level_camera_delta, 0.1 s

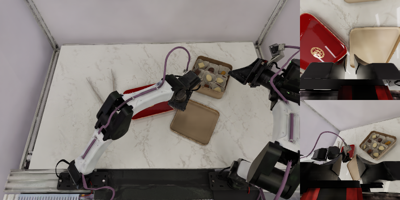R 303 678 507, -62 18 76, 67 62 40, 50. L 105 903 485, 19 92 33, 88 -1 -47, 24. Camera 955, -2 86 50, 100 3 0

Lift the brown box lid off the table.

R500500500500500500499 L495500490500499499499
